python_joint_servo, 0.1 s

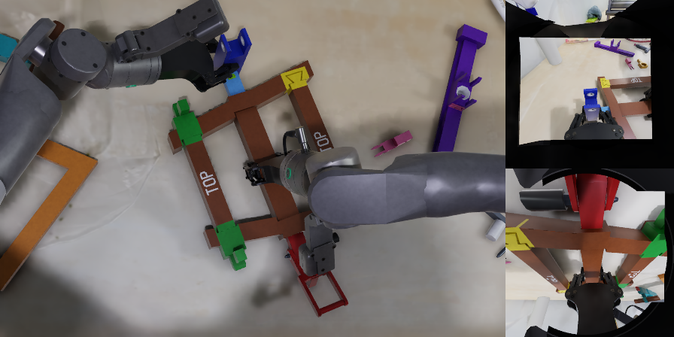R joints 87 15 -116 -98 -39 -12 54, 392 26 18, 32 14 -94, -39 92 0, 34. L joints -56 45 78 -71 -52 5 -38, 539 93 55, 34 -80 -50, -92 -39 -1, 26. Camera 178 198 848, 24 -18 -96, 1 -98 18
right.servo_j([1.516, 0.254, -2.019, -1.707, -0.686, -0.214, 0.945])
right.gripper.move(0.034)
left.servo_j([-0.981, 0.782, 1.362, -1.236, -0.911, 0.079, -0.667])
left.gripper.move(0.026)

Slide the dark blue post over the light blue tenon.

right.gripper.move(0.022)
left.servo_j([-0.963, 0.809, 1.364, -1.303, -0.915, 0.090, -0.634])
left.gripper.move(0.014)
